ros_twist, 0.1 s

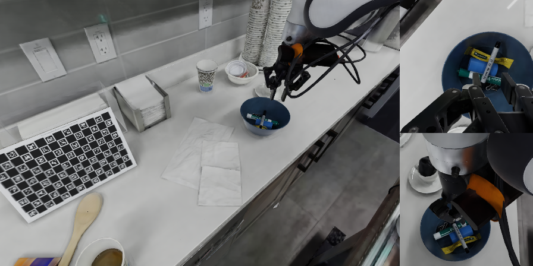R 521 68 158, -7 12 -99, 70 71 4, 31. Camera 261 606 576, 52 -43 -74, -63 -78 1

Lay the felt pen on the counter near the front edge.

twist: {linear: {x: 0.011, y: 0.009, z: -0.066}, angular: {x: 0.08, y: 0.11, z: -0.29}}
gripper: {position: 0.032}
